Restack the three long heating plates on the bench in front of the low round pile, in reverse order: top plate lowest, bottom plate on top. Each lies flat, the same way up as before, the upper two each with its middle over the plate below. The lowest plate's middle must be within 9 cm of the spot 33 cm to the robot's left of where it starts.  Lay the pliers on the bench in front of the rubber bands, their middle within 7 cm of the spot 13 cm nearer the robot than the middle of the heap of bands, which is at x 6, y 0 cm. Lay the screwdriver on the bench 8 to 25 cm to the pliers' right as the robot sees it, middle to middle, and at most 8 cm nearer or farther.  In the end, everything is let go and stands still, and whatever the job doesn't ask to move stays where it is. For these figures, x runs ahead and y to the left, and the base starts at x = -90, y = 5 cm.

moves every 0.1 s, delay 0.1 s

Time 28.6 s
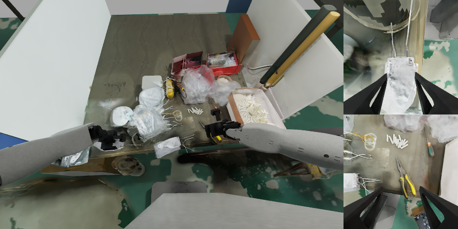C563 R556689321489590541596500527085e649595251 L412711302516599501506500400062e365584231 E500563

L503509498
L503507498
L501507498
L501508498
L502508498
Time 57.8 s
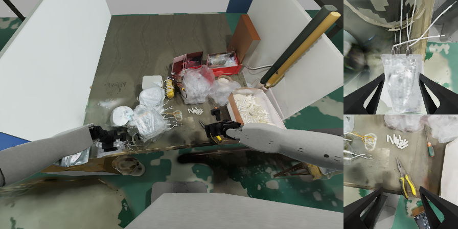C563 R556689321489590541596500527085e649595251 L412713303516599502512500401075e365585231 E500563

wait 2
R501502501500497500500 L501494500
R502505502500495500500 L500488500
R505512503499491499495 L499475499
R507517502498488499495 L496465498
R509518506499487498495e499502498 L493461494
R509516507499487498500e498504498 L493464494
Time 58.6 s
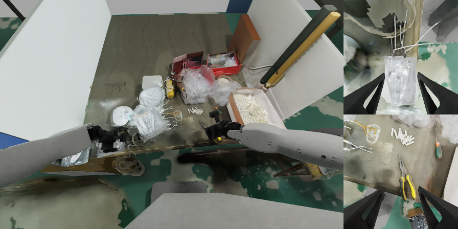C563 R557695321483591538591500541079e649595251 L414705300517599501510499401075e363581229 E500563

R508515505499489499500 L495471490
R504511498498494499500 L496483493
R503510499499494499500 L496486494
R502511502499493499500 L497487494
R502511504499493499500e496506499 L499486493
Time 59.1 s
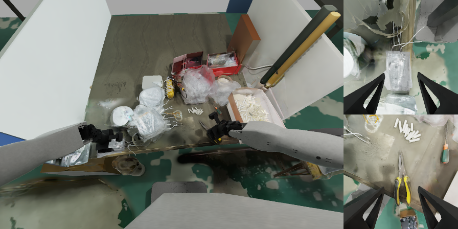C563 R559702322478592533584501555078e648596251 L413696297517599502511500401075e360574224 E500563

R503506504500496499500e497506496 L496490495
R500506501 L496494498
R500510495 L497496500
R500510495 L498497501
R499508498 L498497501
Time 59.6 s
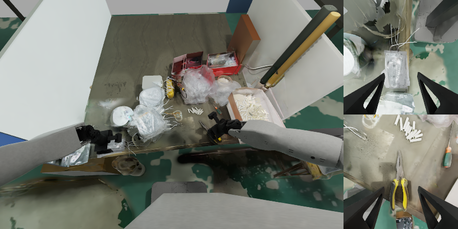C563 R561705324478592532581499559078e647598251 L413693295517599502511500401075e359572223 E500563

R500507500 L497497501
R500506499 L498498500
R500503498e498504496
R500502498e499504495
R500502497
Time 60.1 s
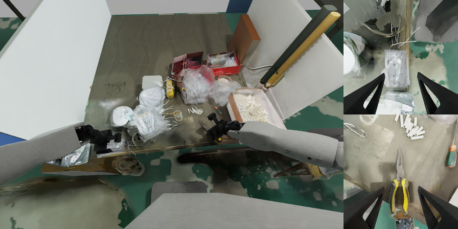C563 R560708324477592532581499559078e646600251 L413693296516599502511500401075e359572223 E500563

R500501498
hold
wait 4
R500504499
R499509499
R499514499
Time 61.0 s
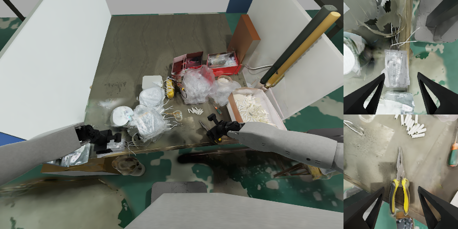C563 R561709324478592532581499559078e645601250 L413693296516599502511500401075e359572223 E500563

R497516499
R498514498
R498512497
R499510498
R500508500
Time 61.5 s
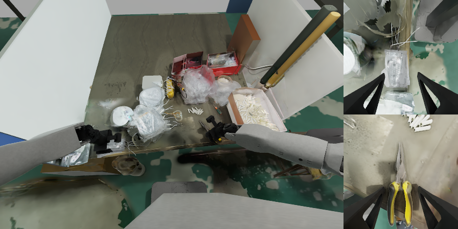C563 R560716324478592532581499559078e643604251 L413693296516599502511500401075e359572223 E500563

R500504500500500500494
R499501499500500500494
R500499499500500500488e500502496
R500499499500500500488
R500501497499500500488
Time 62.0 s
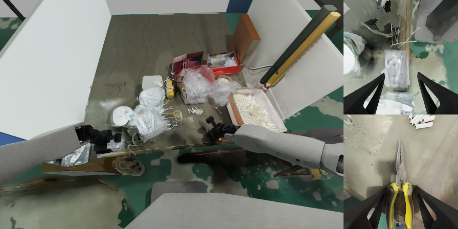C563 R560718324478592532581499559065e642605251 L413693296516599502511500401075e359572223 E500563

R500499499500500500488
R500498501500500500488
R500499500500500500488
R501498501500500500494
R501498500500500500494
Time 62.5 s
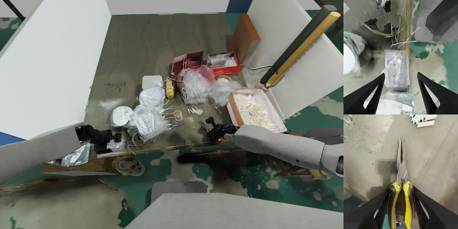C563 R560718323477592532581499559053e642606250 L413693296516599502511500401075e359572223 E500563

R501493501500500500494
R500489500500500500504
R499481499
R499475500
R500473504
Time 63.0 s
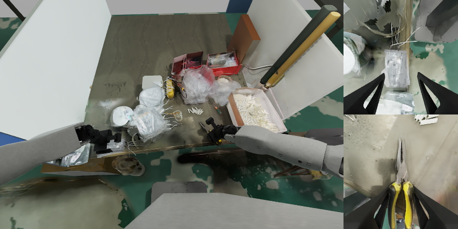C563 R560716320478593529580500560054e643605249 L413693296516599502511500401075e359572223 E500563

R501475507
R500483506
R499490504
R499495503
R498495503
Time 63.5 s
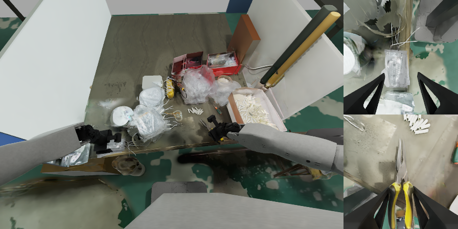C563 R560710321478593530580500560054e645602249 L413693296516599502511500401075e359572223 E500563

R498495503
R498495503
R499496503
R499497502
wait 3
R495499499500497500500
R490499499500494500500
R483499498500490500500
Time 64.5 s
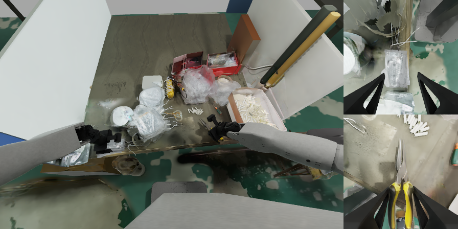C563 R560709322477593530579500561054e645602250 L413693296516599502511500401075e359572223 E500563

R476499498500487500500
R469499498500483500500
R465499498501481500500
R463498499501480500500
R462497500501480500500e481507517
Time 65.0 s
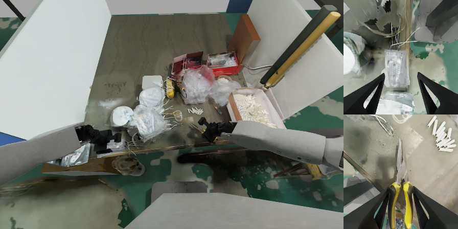C563 R547710319470593522560500580054e641602256 L413693296516599502511500401075e359572223 E500563

R463497500501480499500e480509515
R463499498501481499500
R463502493499481500500
R463500496500480500500
R468497501501483500500e479508512
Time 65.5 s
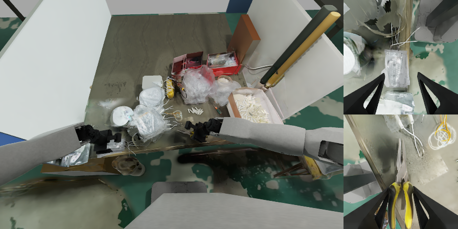C563 R529710316464593510529501596054e631605265 L413693296516599502511500401075e359572223 E500563

R471495505502486500500e480511507
R477500500501492500500
R482508488498494499500
R483507493499497499500
R482508495e485517493
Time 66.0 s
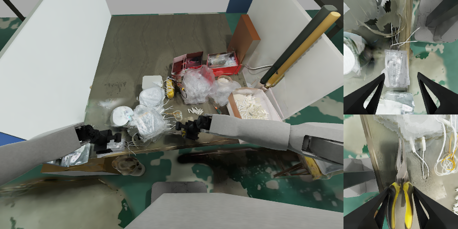C563 R517709317462592505511499599054e623608270 L413693296516599502511500401075e359572223 E500563

R488505497e490516490
R491508497
R496516488
R497511495
R499509497
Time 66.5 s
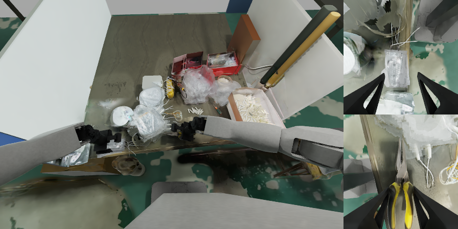C563 R512712316462593504510499599054e618613268 L413693296516599502511500401075e359572223 E500563

R498509496e496508493
R498508499e495508492
R499507498
R500509494
R500509495
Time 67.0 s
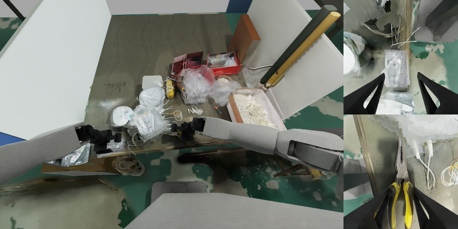C563 R512715317463593506511498599054e617616267 L413693296516599502511500401075e359572223 E500563

R499509496
R499505497500500500519
R499503497500500500519
R501502496499500500514
R502502497
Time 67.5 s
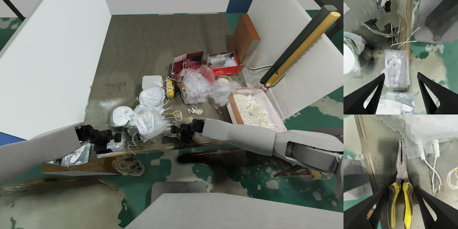C563 R511717316462592505510499599070e616617266 L413693296516599502511500401075e359572223 E500563

R502502497
R502503497
R502502498
R502501498
hold
hold
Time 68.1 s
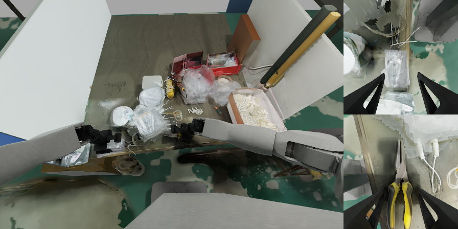C563 R511717316462592505511499599071e616617266 L413693296516599502511500401075e359572223 E500563

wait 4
R500494500
R500489500
R502477502
R504468505
R515471518501506499495
R524477530503512497495
R520488522502510497500
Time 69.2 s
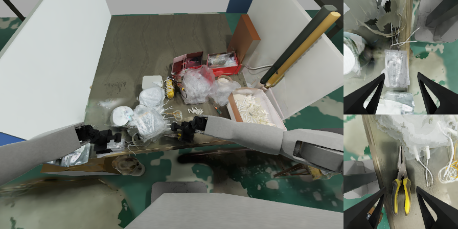C563 R513708318462592506515499599068e620614266 L413693296516599502511500401075e359572223 E500563

R522496517501509498493
R523499519501510498494
R527501521501512497500
R528500526501513497493
R531500528501513497494
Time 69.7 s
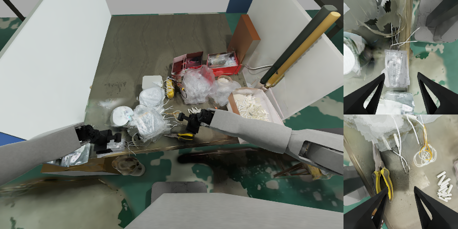C563 R523705330468593516533495594059e623613264 L413693296516599502511500401075e359572223 E500563

R530500525501513497495
R529500524501513497493
R528500524501513497494e502495503
R528501524501512497500e501493505
R529499525501512497493
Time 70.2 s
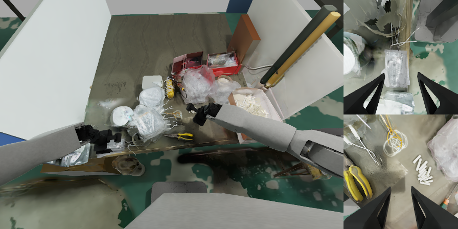C563 R537706343477594524553492584047e624614262 L413693296516599502511500401075e359572223 E500563

R529495531502513497494
R527496530501513497495
R527500526501512497493
R524500524501512498494e496495508
R523501522501513498500e496494510
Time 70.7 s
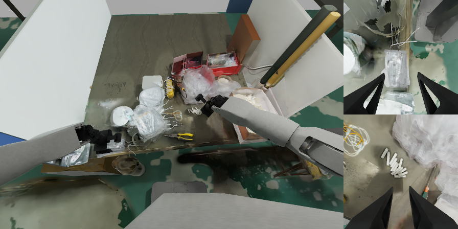C563 R552705358488594531570485570035e623614264 L413693296516599502511500401075e359572223 E500563

R526499526501512497493
R526493532502512497494
R522492530502511498495
R512496517501507499500
R510500512501506499495e497492510
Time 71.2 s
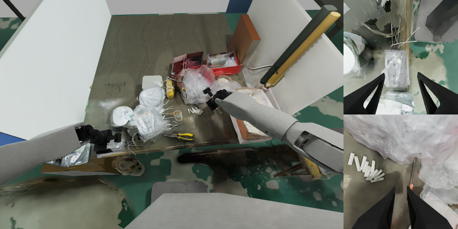C563 R564705369499594534582481554027e620613267 L413693296516599502511500401075e359572223 E500563

R510502511501506499495e497491512
R511500513501506499500
R511494517502505499500
R505495512501503500500
R502500506e499491510
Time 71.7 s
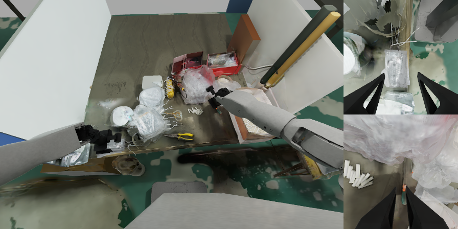C563 R570707373504594534586479547022e618612270 L413693296516599502511500401075e359572223 E500563

R500503504e499489511
R502501507
R504499510
R503501507
R500501504
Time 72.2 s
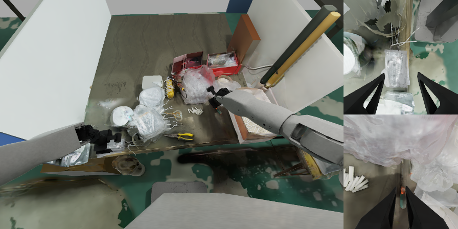C563 R571710375504594534587479546022e618610272 L413693296516599502511500401075e359572223 E500563

R499499502e500492507
R498498501e501491506
R500494504
R501492507
R500494505
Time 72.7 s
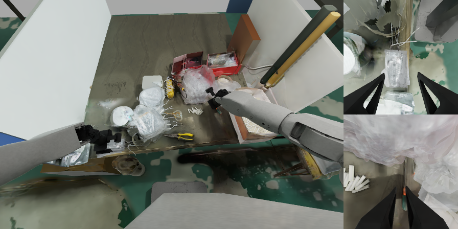C563 R570711374503594533586480546022e617609274 L413693296516599502511500401075e359572223 E500563

R500497501
hold
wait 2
R502504501
R505509501
R508515499
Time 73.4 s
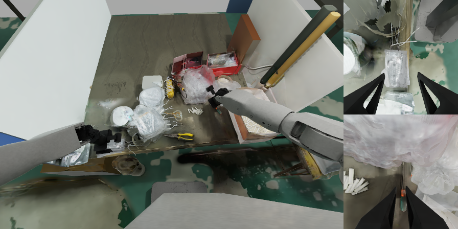C563 R571711376504594535587480546022e617609274 L413693296516599502511500401075e359572223 E500563

R508518498500501499500
R503516499
R500513499e492498506
R499512497e494497506
R501509499
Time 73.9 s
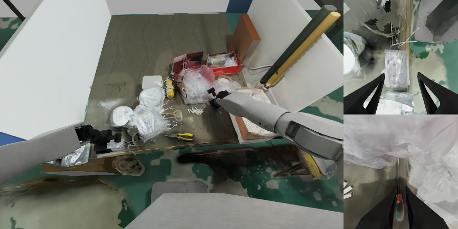C563 R574718376505593535587478545022e614609275 L413693296516599502511500401075e359572223 E500563

R501505501500500501478
R499502499499500500478
R499501498499500500491
R499501498
R499501498
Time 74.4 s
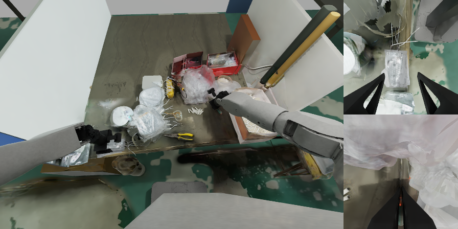C563 R574719377505593536587479544004e613609276 L413693296516599502511500401075e359572223 E500563

R499501498
R498496498
R497491497
R497482497
R496475498
R500475500
R501478500e514485503
R501485502e508487505
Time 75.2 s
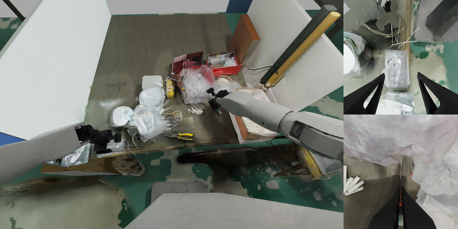C563 R572713374504594534587480545004e617607275 L413693296516599502511500401075e359572223 E500563

R500488505
R501492506
R501496503
R501496503
R500496503
R500496502
R500497502
R501497501
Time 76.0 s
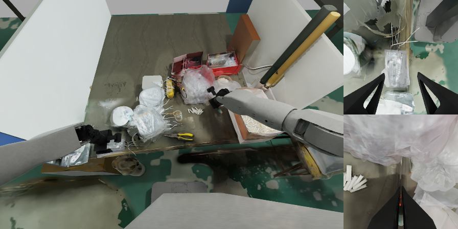C563 R571711374504594534587480545004e619605276 L413693296516599502511500401075e359572223 E500563

R501498501
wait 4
R496499492
R492499485499500502496
R486500473498501504496
R484503464497502504496
R488507466497501503496
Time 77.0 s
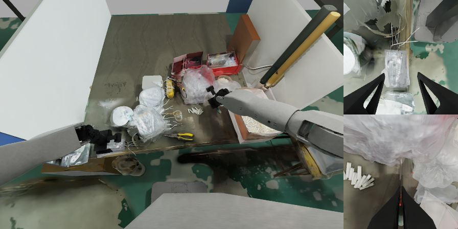C563 R568707371502594535588482544004e622605274 L413693296516599502511500401075e359572223 E500563

R487507466497501504496e511497491
R485503466497501504496e512495492
R484498465497501504496
R488496478499501503496
R487500474498501504496
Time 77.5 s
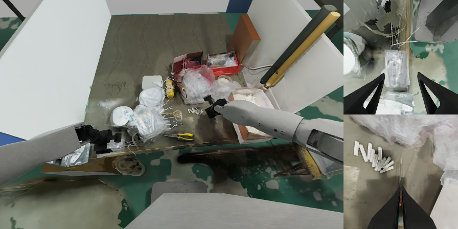C563 R561709355497595531589489543005e627605269 L413693296516599502511500401075e359572223 E500563

R485502468498501504496
R483504459497501504496
R488505468497501503496e507498493
R487503470497501503496e506498494
R486499472498501503496
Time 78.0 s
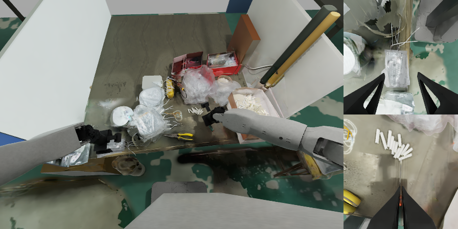C563 R554711340492596528591496542005e631607263 L413693296516599502511500401075e359572223 E500563

R488496480499501504496
R489501478498501503496
R491503476
R491507475
R489508476
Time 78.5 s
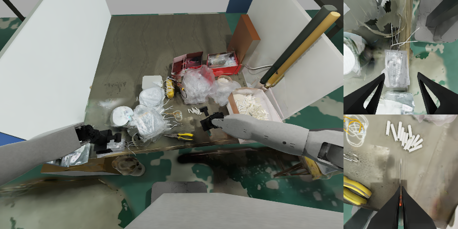C563 R549710332489595528592498540005e633607261 L413693296516599502511500401075e359572223 E500563

R494506485
R495507489
R496510490
R496508492
R497510492
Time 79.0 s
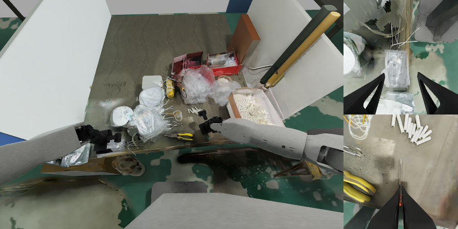C563 R547712328489595528592499540005e632609259 L413693296516599502511500401075e359572223 E500563

R499510494
R499510496
R498508495
R498508495
R498508496
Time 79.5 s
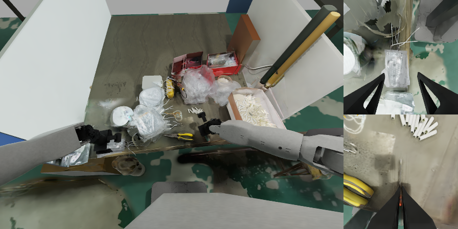C563 R547716327489596528592499539005e631610259 L413693296516599502511500401075e359572223 E500563

R499509496
R498506495499500500522
R498503495499500501522
R499502496499499501518
R500502496
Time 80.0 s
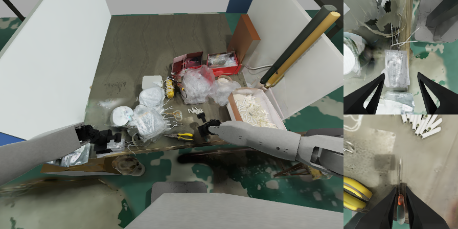C563 R547718327489595528592500540024e630611259 L413693296516599502511500401075e359572223 E500563

R501502496
R500501496
R500500498
R500500498
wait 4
R500494500
R500488500
R500475501
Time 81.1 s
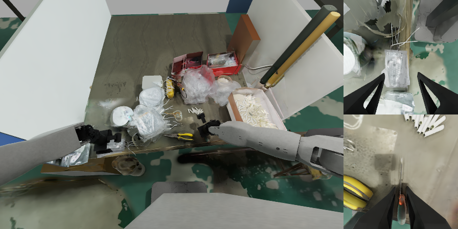C563 R546718326488596527591500540025e631611259 L413693296516599502511500401075e359572223 E500563

R500465501
R501456503500501500507
R501451506501501500507
R500459505501500501508
R500469503501499500505
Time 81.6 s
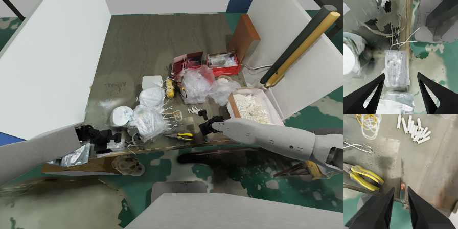C563 R546702325488596526592500540032e636606258 L413693296516599502511500401075e359572223 E500563

R501483502
R501492501
R500497501
R499497501
R500497500
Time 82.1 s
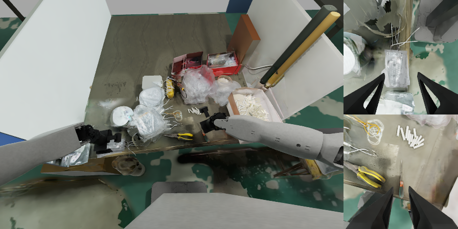C563 R547697326489596527592499540035e638604258 L413693296516599502511500401075e359572223 E500563

R499497500
R499497501
R500498501
R500498501
R500498501
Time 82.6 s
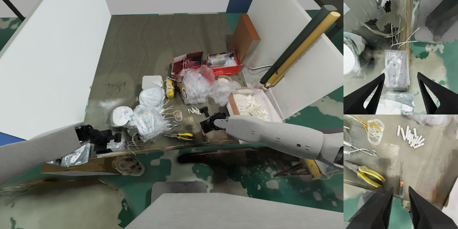C563 R547697325489596527592499540035e638604258 L413693296516599502511500401075e359572223 E500563

hold
hold
hold
hold
hold
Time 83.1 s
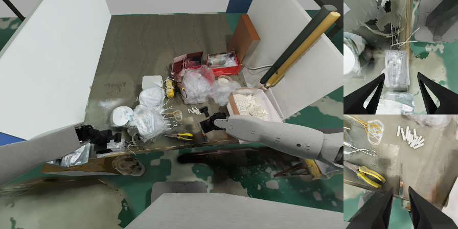C563 R547697326489596527592499540035e638604258 L413693296516599502511500401075e359572223 E500563

done
